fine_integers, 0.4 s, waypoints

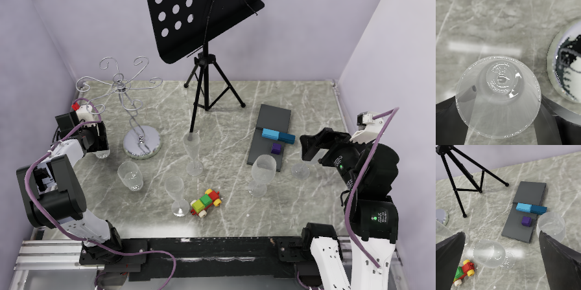R 206 -275 359, 97 13 -20, 7 -95 -29, 90. L 367 416 82, 69 6 -73, 10 -99 1, 68. Camera -180 5 966, 52 -3 -85, -2 -100 2
20621,-27536,35861,-22341,1922,-17848,8979,36657,41640,8159,-28870,-1542,-11528,6769

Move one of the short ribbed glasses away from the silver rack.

20623,-27537,35881,-22334,1916,-17859,8979,36767,41699,11365,-28799,-1419,-11656,4895
